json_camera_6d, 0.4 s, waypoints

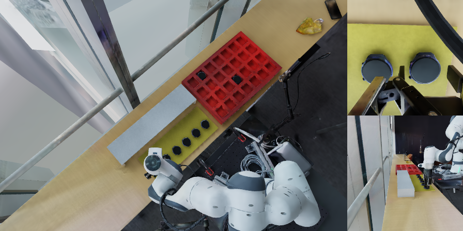R -90 290 1408, -1 28 96, -71 67 -20, 64. Camera 1466, 1 -28 -96
{"arm": {"position": [-0.090, 0.290, 1.408], "rotation": [0.703, 0.684, -0.194, -0.711, 0.673, -0.203], "gripper": 0.064}}

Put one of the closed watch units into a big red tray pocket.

{"arm": {"position": [-0.091, 0.291, 1.414], "rotation": [0.697, 0.691, -0.194, -0.717, 0.670, -0.190], "gripper": 0.064}}
